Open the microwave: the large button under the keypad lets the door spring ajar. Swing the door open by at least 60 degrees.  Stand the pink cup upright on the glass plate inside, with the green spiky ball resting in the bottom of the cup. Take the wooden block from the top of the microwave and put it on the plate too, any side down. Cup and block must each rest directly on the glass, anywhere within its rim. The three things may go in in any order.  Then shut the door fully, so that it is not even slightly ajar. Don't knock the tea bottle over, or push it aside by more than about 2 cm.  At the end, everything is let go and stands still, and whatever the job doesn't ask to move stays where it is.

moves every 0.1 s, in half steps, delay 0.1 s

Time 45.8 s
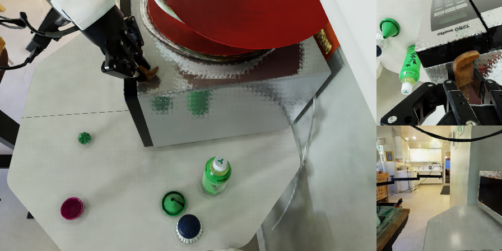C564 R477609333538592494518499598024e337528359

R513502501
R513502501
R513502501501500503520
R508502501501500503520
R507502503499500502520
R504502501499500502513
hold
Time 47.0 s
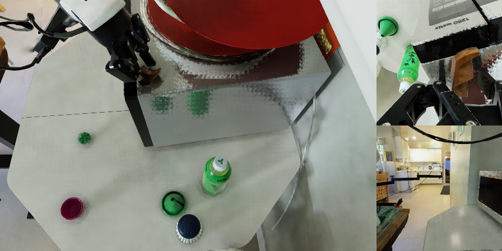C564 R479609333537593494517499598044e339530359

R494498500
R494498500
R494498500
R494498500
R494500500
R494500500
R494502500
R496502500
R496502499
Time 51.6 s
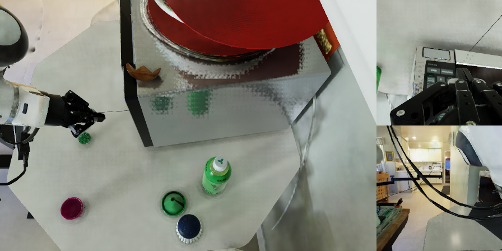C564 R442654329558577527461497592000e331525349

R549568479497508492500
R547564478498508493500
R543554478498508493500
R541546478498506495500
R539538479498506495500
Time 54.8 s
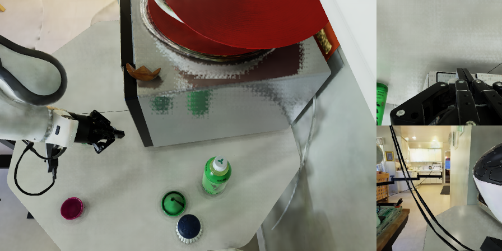C564 R451671326562575522467499594000e343539342

R495498502
R495500502
R495500502
hold
hold
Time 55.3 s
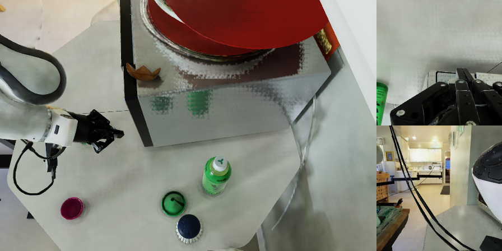C564 R451671326562575522466499594000e343539343

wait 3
R512512503
R524522505501500498500
R534530507
R546538508501502496500
R554538506
R557536503
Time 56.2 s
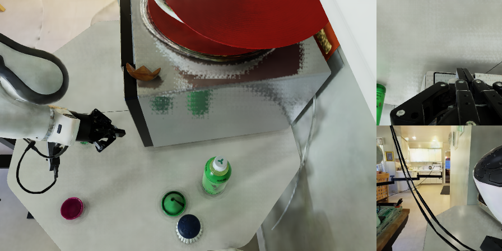C564 R453672328562575523467498594000e345540343

R556532499
R555526496
R547522495
R543520495
R538520496
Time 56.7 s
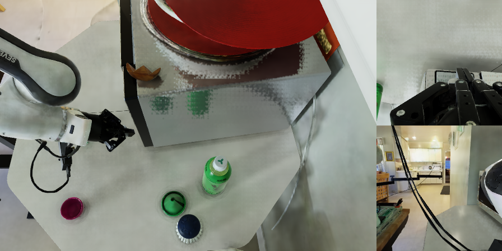C564 R459674329563574523466499594000e348544343

R538520496
R533520494
R532520495
R530520495
R526520495
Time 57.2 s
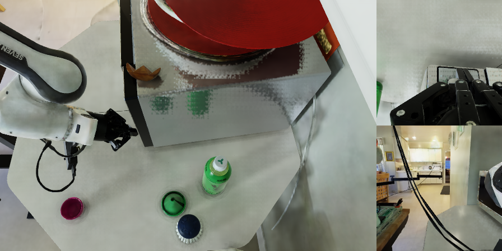C564 R462674329564574523467499594000e349546343

R524520494
R519520495
R517520494
R516520493
R516520493
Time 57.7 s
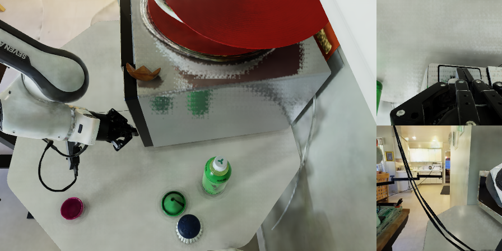C564 R463674329564574523467499594000e350547343

R515518495
R514512497
R513506499
R511500500
R506496500
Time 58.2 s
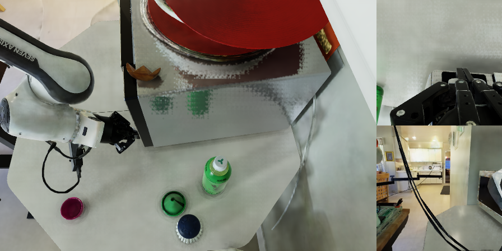C564 R464677329563575522467499595000e351549343

R504494501
R502494501
R502494501
R502494501
R502494501
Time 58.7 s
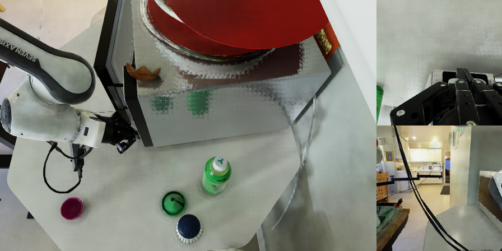C564 R464677329563575522467499595000e351549343

R502494501
R502494501
R500494500
R499496502
R499496502
R499496502
R471488497
R445480493
R416468490500498500500
R395456489500496500500
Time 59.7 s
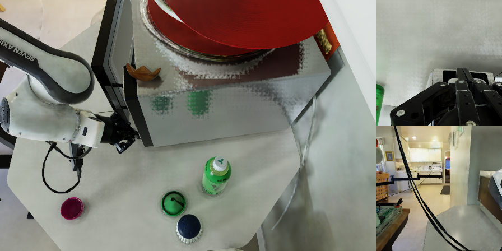C564 R462676328563575522468500595000e350547343

R394454490500494500500
R393430503500482506540
R394408512499472513540
R408386522496460520540
R420372529495456524540
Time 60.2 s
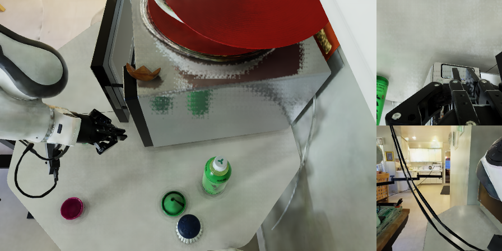C564 R452663325558578525458502591020e341535345

R428370534492454527537
R432374536489456528528
R435380534489456528518
R438386531487454527509
R443388525485454526500
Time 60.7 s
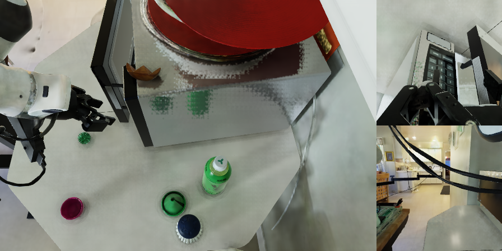C564 R447637329538587531433503575058e329523352

R452388518483454526500
R457388515482454523500
R462388515482454523500
R466392517480454522500
R468394515481454521500
